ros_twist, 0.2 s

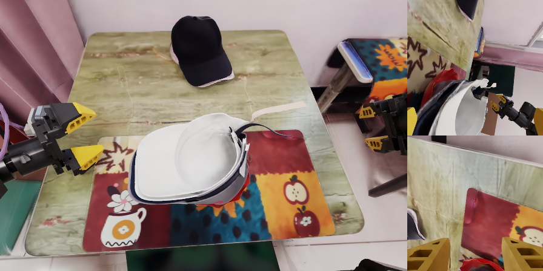R 288 -360 186, 46 8 -89, -87 -17 -46, 40. L 307 206 168, 57 -78 -25, 21 -16 97, 93. Camera 57 2 556, 52 -5 -85, -5 -100 2

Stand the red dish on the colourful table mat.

right_twist: {linear: {x: 0.000, y: 0.000, z: 0.000}, angular: {x: 0.00, y: 0.00, z: 0.00}}
right_gripper: {position: 0.040}
left_twist: {linear: {x: 0.005, y: 0.001, z: 0.008}, angular: {x: 0.01, y: -0.04, z: 0.03}}
left_gripper: {position: 0.093}
